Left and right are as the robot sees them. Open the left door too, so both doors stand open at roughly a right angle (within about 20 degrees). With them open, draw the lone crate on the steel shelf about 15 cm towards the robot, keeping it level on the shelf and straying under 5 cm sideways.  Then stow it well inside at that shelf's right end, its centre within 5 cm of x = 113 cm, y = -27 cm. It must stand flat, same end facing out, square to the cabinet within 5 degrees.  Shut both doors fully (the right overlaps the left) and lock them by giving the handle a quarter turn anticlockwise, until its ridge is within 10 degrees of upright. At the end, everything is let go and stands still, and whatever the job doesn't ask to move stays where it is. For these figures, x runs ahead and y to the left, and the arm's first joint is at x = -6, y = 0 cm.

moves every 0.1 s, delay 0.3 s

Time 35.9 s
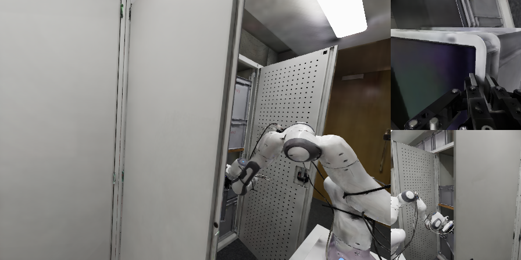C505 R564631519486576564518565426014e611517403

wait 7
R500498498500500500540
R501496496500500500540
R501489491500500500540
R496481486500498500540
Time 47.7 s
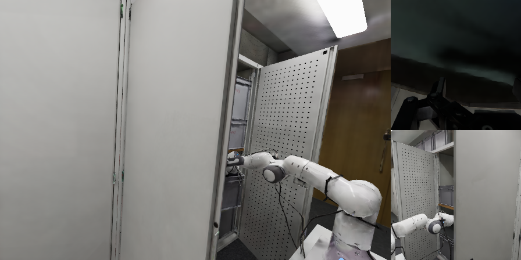C505 R557630603460565564429522433088e631572461

hold
hold
R501503499
R501504499
R501504499
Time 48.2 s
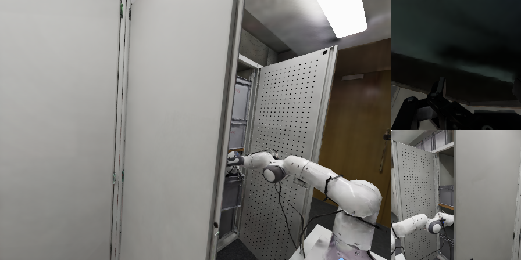C505 R557629603459565564429522433088e631572461

R501503499
R501503499
R501503499
R500503499
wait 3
R498499498
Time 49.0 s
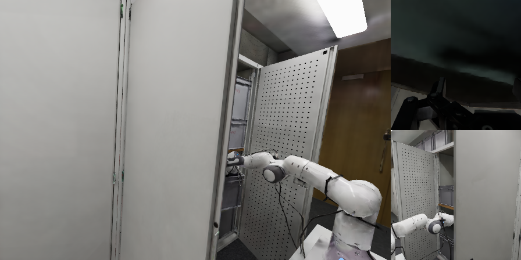C505 R557630603460565564429522433088e631572461

R496498496
R493493491
R491488486
R495473480
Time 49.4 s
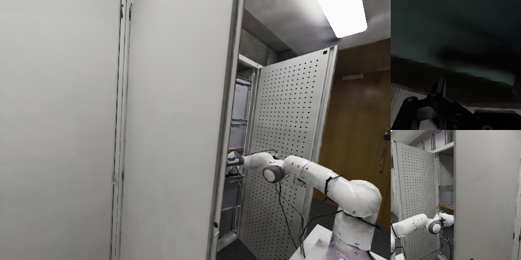C505 R557630603460565564429521433088e631571461

R501458475
R519455467497502500500
R535458460493502499500
R558474451487504499500
